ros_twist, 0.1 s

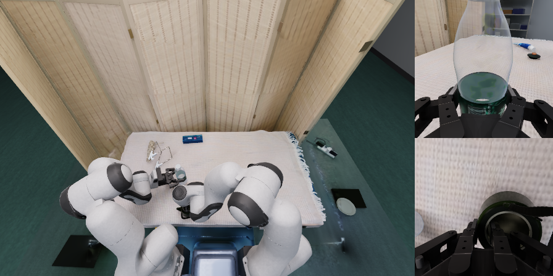R 294 166 53, 18 4 -98, -97 -18 -18, 16. L 452 212 105, 35 -90 -26, -93 -36 0, 59. Camera -43 0 1138, 62 3 -79, 2 -100 -3

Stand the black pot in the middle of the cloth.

right_twist: {linear: {x: 0.011, y: -0.006, z: 0.030}, angular: {x: 0.00, y: 0.00, z: 0.00}}
right_gripper: {position: 0.000}
left_twist: {linear: {x: 0.000, y: 0.000, z: 0.000}, angular: {x: 0.00, y: 0.00, z: 0.00}}
left_gripper: {position: 0.020}
